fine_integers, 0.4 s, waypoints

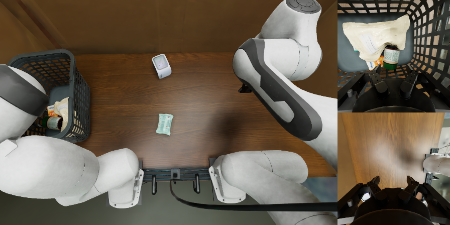R 335 -260 332, 2 0 -100, -100 2 -2, 85. L 270 651 144, -14 4 -99, -99 -2 14, 77. Camera 7 38 907, 33 -1 -94, -4 -100 0
33523,-26029,33225,-21930,22268,-291,8497,27025,65113,14439,21936,-21468,-1992,7690

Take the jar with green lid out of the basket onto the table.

33519,-26029,33220,-21931,22268,-289,8500,27278,65624,7197,21530,-22222,-1742,7700
